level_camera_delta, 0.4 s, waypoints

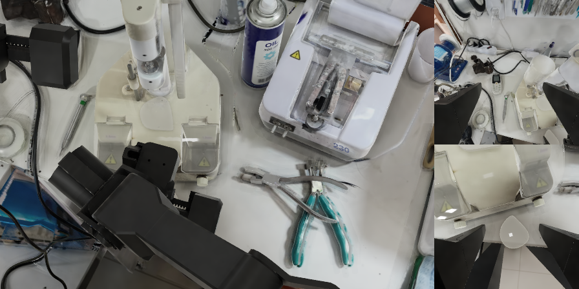R -82 772 227, 11 90 43, 96 2 -27, 77. L -227 526 356, 14 63 76, 99 -2 -17, 86. Camera 823, 0 93 37, 100 0 0

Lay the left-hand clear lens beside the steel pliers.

R502517488495515497499
